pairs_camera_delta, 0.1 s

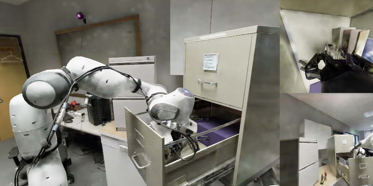R 146 288 729, -9 85 51, -38 -51 77, 61. Camera 681, -5 -97 -25

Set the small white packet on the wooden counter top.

position x=+5 y=+2 z=-1 rotation rx=-0.7 ry=+0.5 rz=+0.2 grip=-20
